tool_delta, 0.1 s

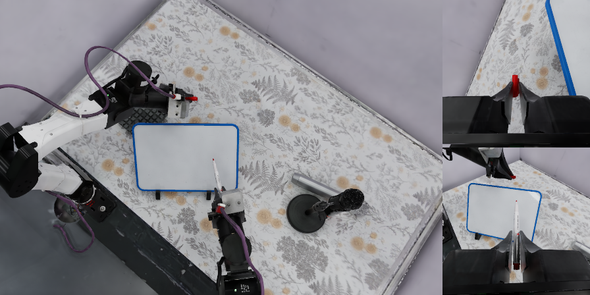R 0 874 159, -21 19 96, 98 3 21, 9. L -87 934 432, 88 45 14, -12 50 -85, 13. Camera 1086, 0 96 29, 100 0 0

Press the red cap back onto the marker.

R500500500500500500491 L580514494499529541487
